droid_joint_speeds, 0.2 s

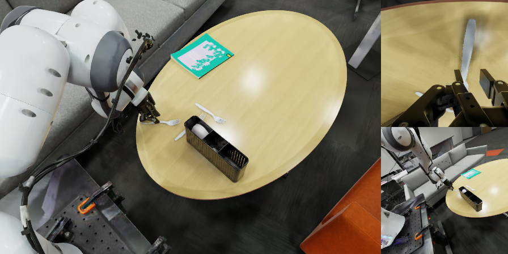R joints 23 69 11 -90 -71 143 137, 543 286 32, 28 -32 -91, 74 67 -1, 30. Camera 149 -284 964, 40 39 -83, 68 -73 -1

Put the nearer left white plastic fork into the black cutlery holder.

[0.01, 0.07, -0.03, 0.05, -0.01, 0.03, 0.01, 0.66]
